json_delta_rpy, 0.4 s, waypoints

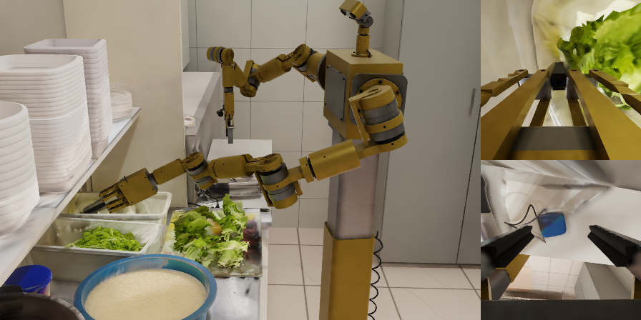R 364 -462 89, -1 1 -100, 0 -100 -1, 91. L 866 213 95, 89 -8 -45, -45 5 -89, 0. Camera 556 1836 842, -10 -93 -34, -99 10 0

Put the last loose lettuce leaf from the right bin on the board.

{"right": {"position": {"x": 0.2, "y": -0.1, "z": 0.1}, "rotation": {"roll": 0.0, "pitch": -0.1, "yaw": -0.1}}, "left": {"position": {"x": 0.6, "y": -6.5, "z": 4.0}, "rotation": {"roll": -0.2, "pitch": -0.4, "yaw": -1.0}}}
